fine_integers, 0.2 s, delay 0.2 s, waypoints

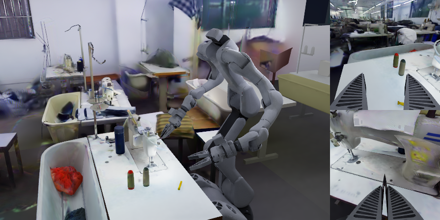R 334 -126 87, 73 23 -64, 30 -95 0, 12. L 392 483 213, 87 -31 -38, -33 -94 0, 97. Camera 970 1690 992, -32 -88 -34, -94 34 0
33400,-12603,8740,-27065,-4253,-12593,1161,39205,48320,21272,24288,-4219,16311,9705

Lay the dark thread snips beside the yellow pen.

33535,-9224,8649,-25741,-6974,-11980,0,39215,48385,21192,24289,-4238,16302,9725
